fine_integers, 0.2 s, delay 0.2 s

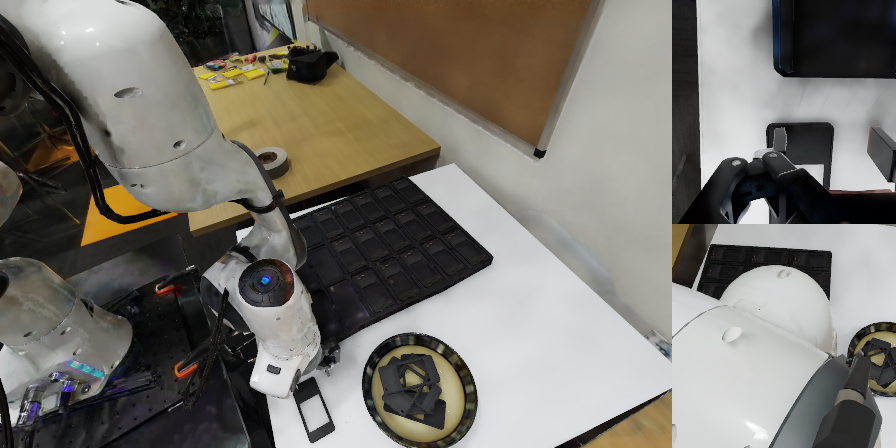R 327 -237 19, 0 -1 -100, 99 -11 0, 63. Camera 304 -496 696, 31 63 -71, 85 -52 -10
32653,-23715,1931,23355,20923,-63,6345

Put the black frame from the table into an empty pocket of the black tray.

30664,-27056,2104,23377,20976,-58,6352
